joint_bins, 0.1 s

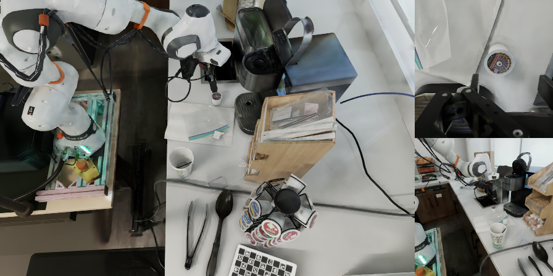R joints -14 3 27 -128 -10 140 16, 557 114 125, 17 -4 -98, -6 100 -5, 72. Camera 473 -572 1002, 4 45 -89, 100 -8 0

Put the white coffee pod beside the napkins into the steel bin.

128 128 128 127 127 130 128 207
